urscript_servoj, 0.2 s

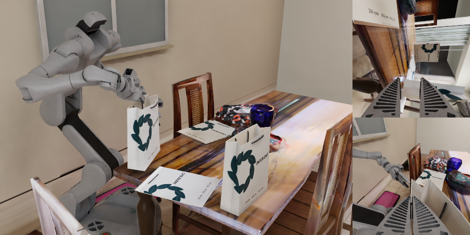R joints -74 -73 31 -125 49 -27 75, 330 -123 310, 0 85 -53, 100 -1 -2, 3. L joints 105 15 -26 -123 -99 55 -13, 300 138 118, 70 -68 -24, 17 -17 97, 49. Camera 1080 -1658 845, -33 88 -34, 94 35 0
servoj([-1.2972, -1.2695, 0.5435, -2.1823, 0.8546, -0.4649, 1.3008]) # right
rq_move(249) # right
servoj([1.8334, 0.2626, -0.4584, -2.1474, -1.7264, 0.9526, -0.2230]) # left
rq_move(151) # left

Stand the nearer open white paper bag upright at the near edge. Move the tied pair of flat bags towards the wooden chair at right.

servoj([-1.3712, -1.2125, 0.5820, -2.2376, 0.8079, -0.4587, 1.3245]) # right
rq_move(254) # right
servoj([1.8645, 0.2683, -0.4912, -2.1448, -1.7209, 0.9643, -0.2592]) # left
rq_move(149) # left
